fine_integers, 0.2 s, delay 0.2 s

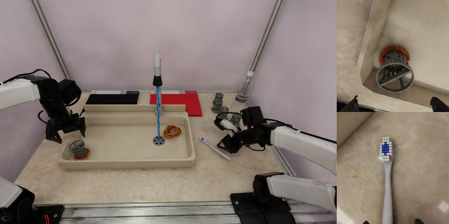R 229 -319 65, 45 38 -81, 64 -77 0, 37. L 241 303 129, 1 0 -100, 34 -94 0, 77. Camera -199 -35 638, 75 -7 -66, -7 -100 2
22912,-31884,6453,-26376,-9464,-8542,3671,24068,30328,12854,30921,5451,89,7719

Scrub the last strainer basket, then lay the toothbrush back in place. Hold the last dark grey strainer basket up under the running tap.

22931,-31532,6520,-26287,-9250,-8763,3636,24069,30327,12843,30931,5453,64,7766
